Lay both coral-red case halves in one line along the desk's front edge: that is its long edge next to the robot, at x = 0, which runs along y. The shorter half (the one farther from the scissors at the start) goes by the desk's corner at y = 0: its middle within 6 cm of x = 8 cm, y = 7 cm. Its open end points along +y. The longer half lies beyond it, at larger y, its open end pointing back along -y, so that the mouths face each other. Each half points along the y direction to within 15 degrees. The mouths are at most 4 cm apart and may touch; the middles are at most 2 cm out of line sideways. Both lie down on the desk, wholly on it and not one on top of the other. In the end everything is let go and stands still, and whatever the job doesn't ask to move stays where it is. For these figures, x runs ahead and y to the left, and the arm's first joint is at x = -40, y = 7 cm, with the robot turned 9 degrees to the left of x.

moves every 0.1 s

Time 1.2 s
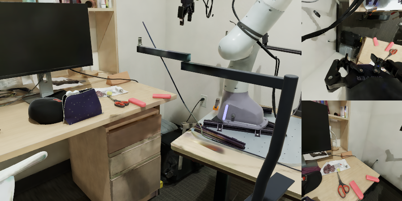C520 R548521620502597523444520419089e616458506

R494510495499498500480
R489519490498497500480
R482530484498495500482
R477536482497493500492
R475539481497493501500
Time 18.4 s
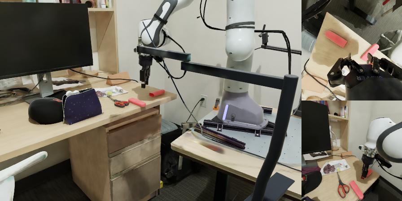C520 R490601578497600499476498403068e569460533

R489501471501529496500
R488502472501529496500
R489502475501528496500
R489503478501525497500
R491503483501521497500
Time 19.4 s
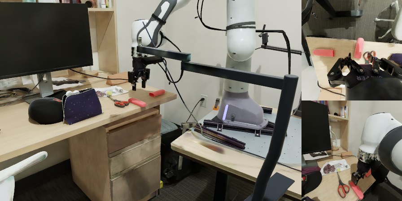C520 R483601565497600499433497425068e568460530

R493506492501510496500
R493506492501510496500
R495506494501508496500
R497506496501505496500
R499506498502503496500
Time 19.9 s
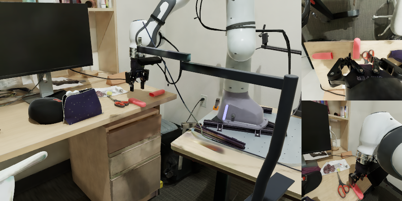C520 R481601562497600499427497431068e566460530

R500505499502502496500
R500505500502501497500
R500504500501501497500
R501504500501501497500
R501503501
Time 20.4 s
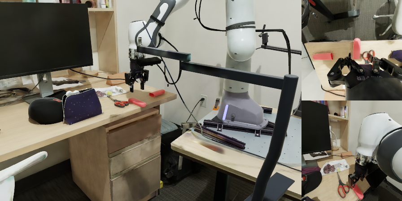C520 R481602562499600500426499432068e566460530

hold
hold
hold
hold
hold
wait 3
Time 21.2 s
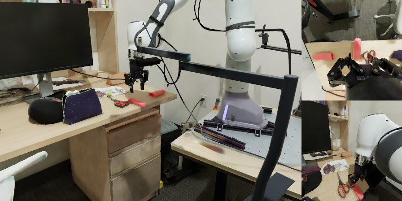C520 R481603562500600500426500433068e565461530

R501511499
R501523499
R501533500
R499539500
R497537501
R496533500
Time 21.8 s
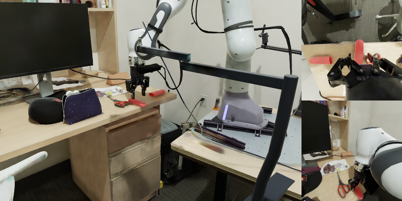C520 R483613562503600500426502433068e558464532

R495525500
R493518499500500503500
R492512499499500503500
R492509499499500503500
R493506499499500503500
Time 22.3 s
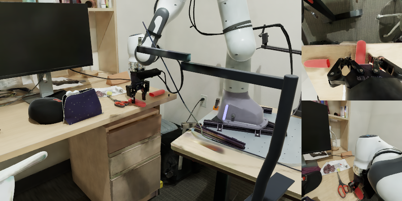C520 R483618563504600501426503433068e554467533

R493505498499500504500
R493504498499500504500
R494504498499500504500
R494504498499500503500
R495503498499500503500
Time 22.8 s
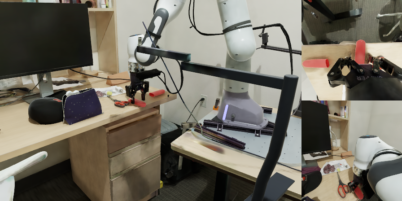C520 R482618562502600501426502433068e553467533

R496503498499500503460
R498502500499500502460
R500501501499500501460
R502500501500500500460
R502499501500500500460
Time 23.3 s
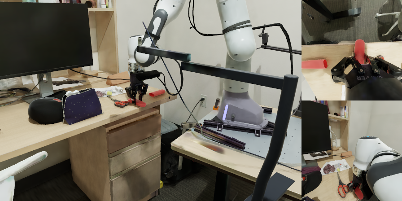C520 R481619562500600500426500433040e553468533

R501499500500500500461
R501499500500500500461
R501499500500500500461
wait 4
R501493499
R501486499
R502475500500502500490
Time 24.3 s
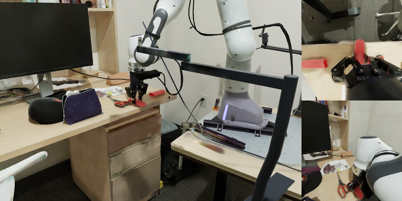C520 R481619562500600500426500433040e553467534

R503465501500504500490
R507462505500510499490
R510463509500516498490
R511474507500514498490
R510484504500509497490
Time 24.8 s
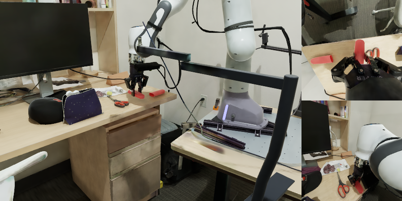C520 R480608565498600500420498441040e560463532

R509493500500505497490
R507497498500504497490
R506497498500503497490
R506497499500503497490
R504496499500502498490
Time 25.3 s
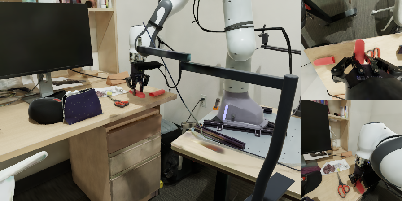C520 R482607565499600499418499443040e561462532

R502496500
R501497500
hold
hold
hold
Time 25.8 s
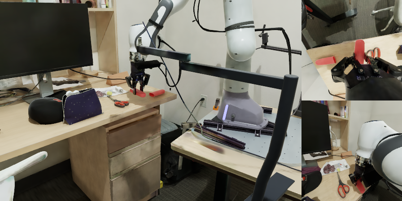C520 R482606565500600500417500444040e562462531

hold
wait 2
R501500504500508500490
R502500508500516500490
R503499510500523500490
R503498511500526500490
